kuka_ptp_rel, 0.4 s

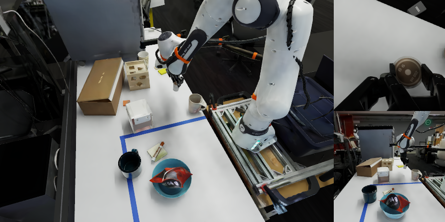R joints -40 13 -17 -136 -17 144 -64, 232 -432 129, -24 -9 -97, -37 93 1, 42. Camera 529 366 871, -18 -62 -76, -96 28 0

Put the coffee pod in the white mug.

PTP_REL {A1 0.37, A2 -8.68, A3 -0.02, A4 -5.63, A5 3.94, A6 -4.00, A7 12.87}
GRIP(39.8)
